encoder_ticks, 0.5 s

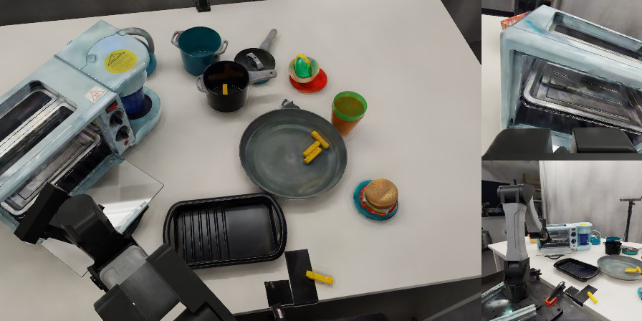R joints 37 101 43 41 -8 -21, 370 290 102, 66 68 -31, 75 -59 30, 0. Camera 3 8 830, 51 -8 -86, -13 -99 1
2470,3202,2533,2512,1954,1804,0

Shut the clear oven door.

2561,3022,2304,2466,2027,1194,0
